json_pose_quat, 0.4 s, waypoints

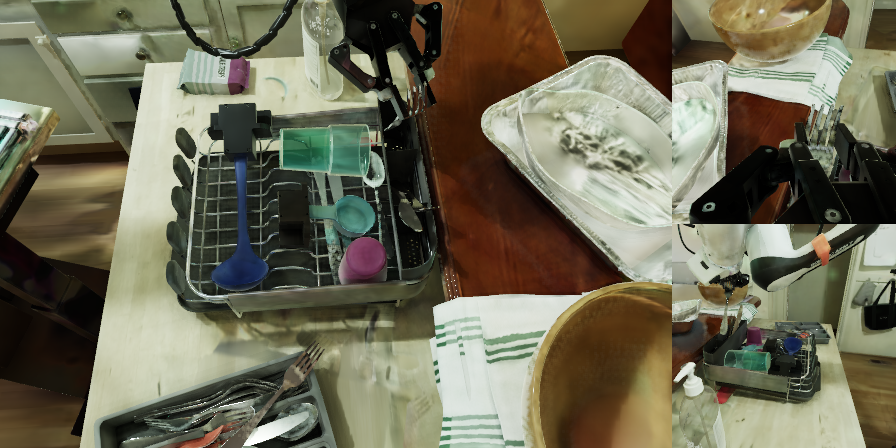R 817 155 342, 58 -63 -52, -79 -59 -16, 26. Camera 816 -223 752, -10 45 -89, 97 22 0
{"arm": {"position": [0.817, 0.155, 0.342], "rotation": [0.156, 0.761, -0.423, 0.466], "gripper": 0.026}}

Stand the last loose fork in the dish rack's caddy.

{"arm": {"position": [0.837, 0.168, 0.340], "rotation": [0.143, 0.769, -0.419, 0.461], "gripper": 0.000}}
